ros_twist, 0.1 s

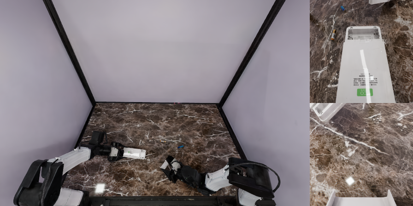R 187 -29 41, 54 73 -42, 78 -62 -8, 54. L 252 218 88, 13 -87 -48, -90 11 -43, 54. Camera -88 60 874, 69 -2 -72, -1 -100 3

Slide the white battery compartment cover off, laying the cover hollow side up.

right_twist: {linear: {x: 0.002, y: 0.000, z: -0.071}, angular: {x: -0.04, y: 0.02, z: 0.00}}
right_gripper: {position: 0.043}
left_twist: {linear: {x: -0.034, y: 0.052, z: -0.045}, angular: {x: 0.00, y: 0.95, z: 0.27}}
left_gripper: {position: 0.044}
